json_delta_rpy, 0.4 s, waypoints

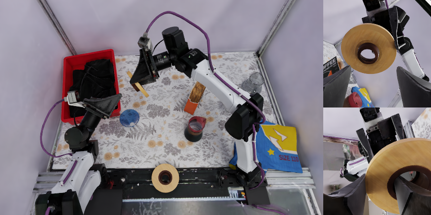R 290 131 357, -24 95 -18, 37 -8 -92, 43. L 253 199 317, 75 -53 41, -56 -17 81, 71. Camera -110 27 892, 48 1 -88, -1 -100 -2

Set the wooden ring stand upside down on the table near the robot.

{"right": {"position": {"x": -7.1, "y": 11.9, "z": 12.7}, "rotation": {"roll": 3.0, "pitch": 0.9, "yaw": 3.2}, "grip": 0.00}, "left": {"position": {"x": -0.2, "y": 0.0, "z": 0.2}, "grip": 0.80}}
